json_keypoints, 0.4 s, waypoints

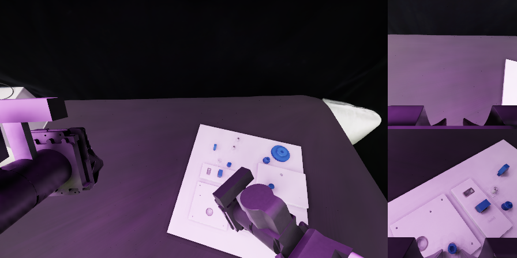R 274 -48 30, 56 42 -72, 60 -80 0, 26. L 335 248 232, 74 0 -67, 0 -100 0, 25. Camera 208 49 547, 54 -3 -84, -5 -100 0
{"right": {"points": [207.1, -98.0, 116.4, 260.3, -29.6, 30.3, 287.8, -66.3, 30.3]}, "left": {"points": [245.4, 247.6, 312.1, 334.6, 225.4, 231.7, 334.7, 270.3, 231.9]}}

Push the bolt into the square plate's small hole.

{"right": {"points": [196.8, -123.0, 163.0, 261.2, -53.9, 85.5, 286.5, -92.3, 85.9]}, "left": {"points": [245.5, 247.7, 312.0, 334.7, 225.6, 231.7, 334.7, 270.2, 231.8]}}
